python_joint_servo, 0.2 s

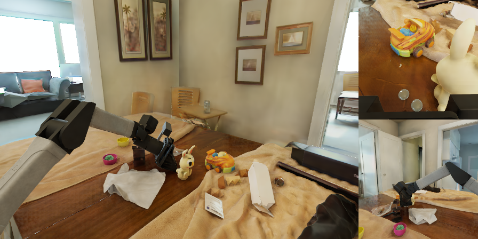R joints 20 145 116 -18 46 37, 595 106 12, 68 -52 -51, -60 -80 2, 31. Camera 126 -466 437, 63 72 -29, 76 -65 0
arm.servo_j([0.350, 2.535, 2.022, -0.321, 0.809, 0.652])
arm.gripper.move(0.031)

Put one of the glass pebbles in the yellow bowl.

arm.servo_j([0.328, 2.555, 2.041, -0.298, 0.774, 0.625])
